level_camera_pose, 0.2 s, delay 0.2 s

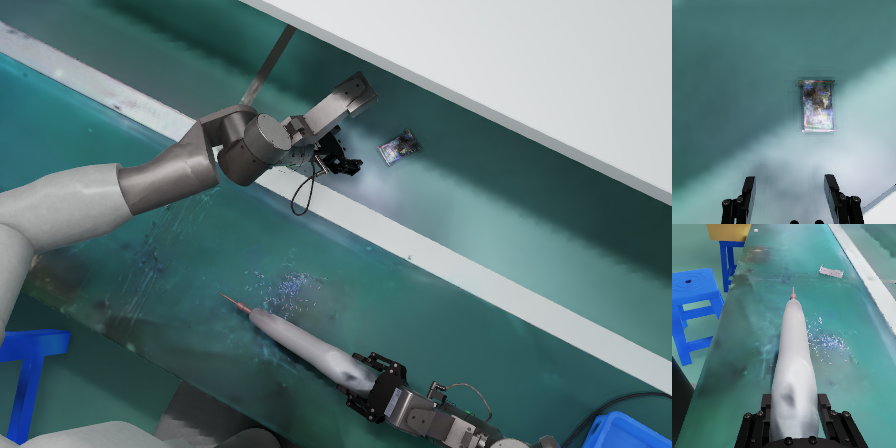R 27 936 4, -78 46 43, 47 -3 88, 43. L 14 973 375, 49 82 30, 52 0 -85, 63. Camera 1019, 0 97 24, 100 0 0
R507734251422546543547497588043 L504743344549582530552500415063

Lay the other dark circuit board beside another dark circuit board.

R498737242419544539543500590000 L518744346551582528549500413064
